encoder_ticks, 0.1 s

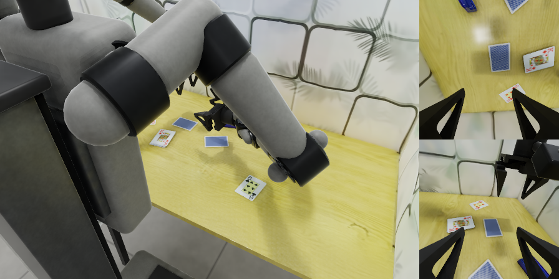R joints -16 45 -47 -96 22 -23 -36, 423 7 140, 21 96 -18, 97 -19 16, 79. L joints -85 11 -113 -51 41 10 -50, 514 138 142, 0 0 -100, -99 13 0, 75. Camera -262 -383 644, 68 37 -63, 48 -88 0
1864,2558,1515,959,2296,1791,1633,79,1085,2172,758,1467,2509,2165,1484,75

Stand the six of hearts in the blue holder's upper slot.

1823,2521,1426,842,2178,2005,1858,80,1018,2191,763,1472,2485,2088,1413,76
